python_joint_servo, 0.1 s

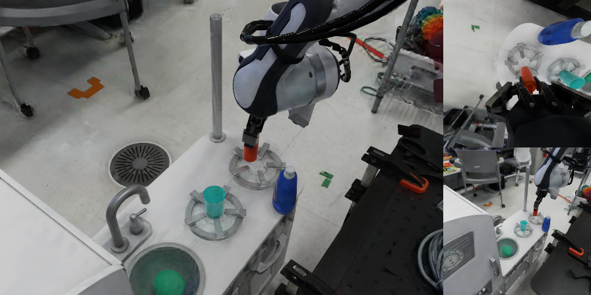R joints -17 65 2 -94 10 168 -45, 633 -162 109, 15 4 -99, -34 94 -2, 33. Camera 257 404 814, 43 -52 -74, -77 -64 0
arm.servo_j([-0.288, 1.139, 0.035, -1.648, 0.170, 2.927, -0.783])
arm.gripper.move(0.033)

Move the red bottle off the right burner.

arm.servo_j([-0.185, 1.107, -0.001, -1.597, 0.172, 2.824, -0.681])
arm.gripper.move(0.000)
